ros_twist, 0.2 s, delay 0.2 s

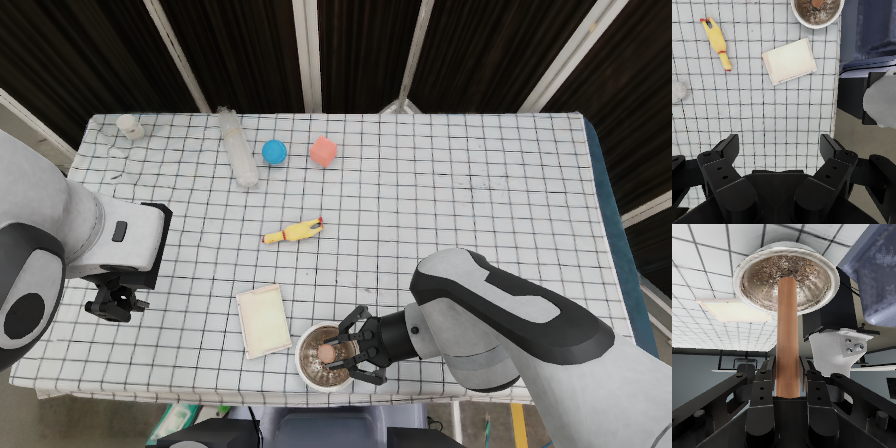R 241 -26 144, -24 84 -49, -96 -28 0, 25. L 333 247 312, 1 2 -100, -100 1 -1, 85. Camera 218 -30 825, 37 2 -93, 5 -100 0

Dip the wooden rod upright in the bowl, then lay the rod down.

right_twist: {linear: {x: 0.002, y: -0.001, z: 0.004}, angular: {x: 0.00, y: 0.00, z: 0.00}}
right_gripper: {position: 0.000}
left_twist: {linear: {x: 0.000, y: 0.000, z: 0.000}, angular: {x: 0.00, y: 0.00, z: 0.00}}
left_gripper: {position: 0.085}
